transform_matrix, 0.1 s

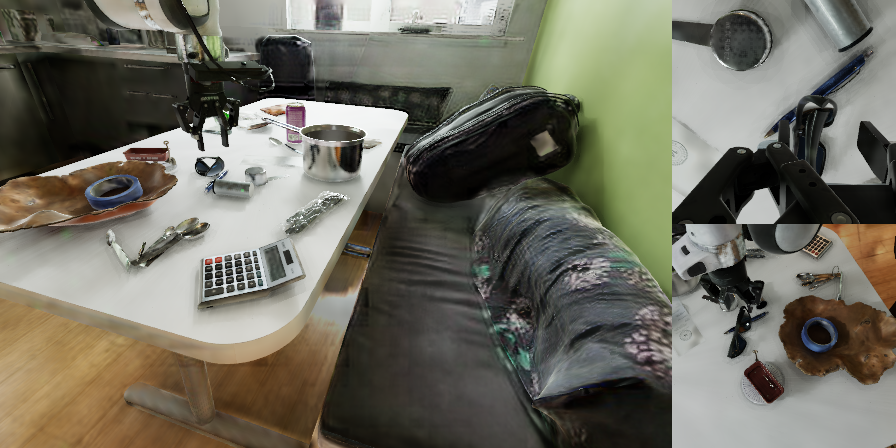R 649 183 90, -1 0 -100, -99 10 1, 54. Camera 266 -499 319, 67 54 -50, 65 -76 4
matrix: -0.105 -0.995 -0.006 0.649 -0.995 0.104 0.003 0.183 -0.002 0.006 -1.000 0.090; gripper: 0.054

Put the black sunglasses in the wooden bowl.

matrix: -0.119 -0.993 -0.004 0.646 -0.993 0.119 0.003 0.183 -0.003 0.005 -1.000 0.080
